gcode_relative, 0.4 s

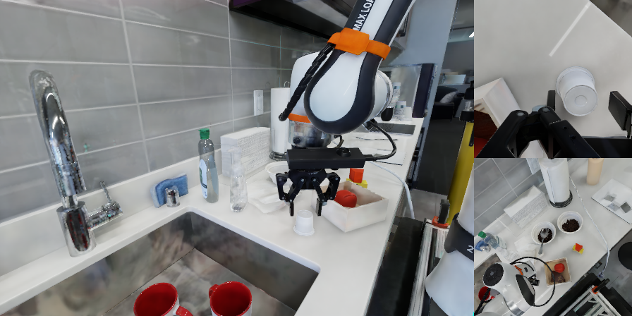R 306 1 54, -1 1 -100, 78 62 0, 55. Camera 97 456 353, 65 -70 -31, -74 -67 -4

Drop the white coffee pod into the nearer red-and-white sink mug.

G91 G1 X-0.3 Y-0.6 Z-7.8 A0.0 B0.0 C0.0 S55.7
